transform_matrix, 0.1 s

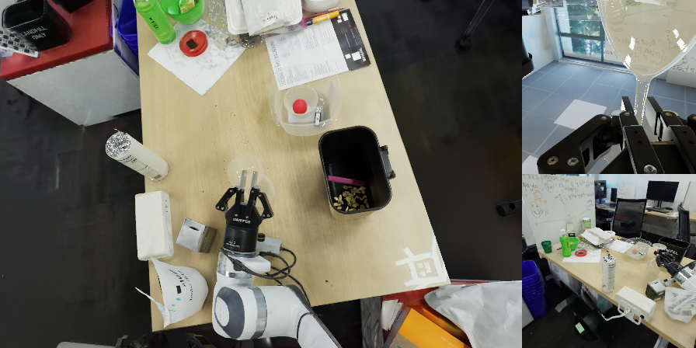R 585 -137 160, 96 -15 25, 16 99 0, 20. Camera 386 -284 825, 29 17 -94, 3 -99 -17
matrix: 0.247 0.156 0.956 0.585 -0.037 0.988 -0.152 -0.137 -0.968 0.002 0.249 0.160; gripper: 0.020

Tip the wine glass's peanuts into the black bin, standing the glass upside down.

matrix: 0.238 0.156 0.959 0.582 -0.038 0.988 -0.151 -0.137 -0.971 0.000 0.241 0.159; gripper: 0.042
